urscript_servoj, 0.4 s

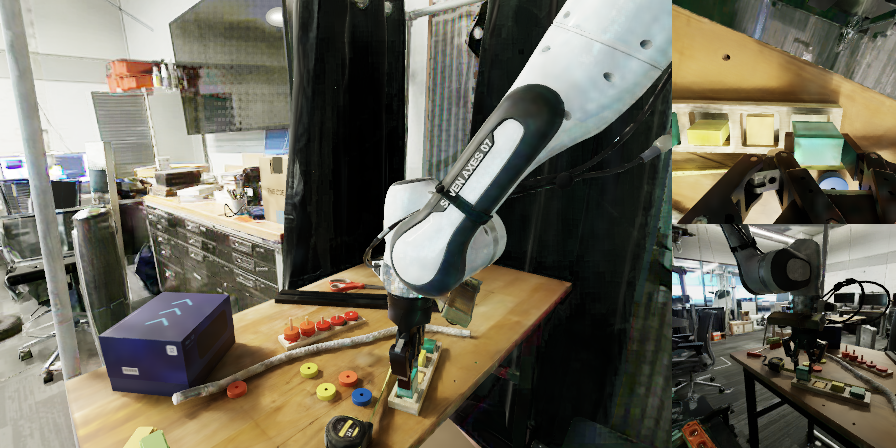R joints -3 -6 4 -154 2 149 -20, 412 11 53, 0 -1 -100, -34 94 -1, 37. Camera 93 461 471, 71 -65 -25, -68 -73 -5
servoj([-0.0451, -0.0967, 0.0763, -2.6908, 0.0350, 2.5991, -0.3440])
rq_move(136)

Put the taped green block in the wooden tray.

servoj([-0.0454, -0.0883, 0.0769, -2.6881, 0.0319, 2.6021, -0.3417])
rq_move(253)
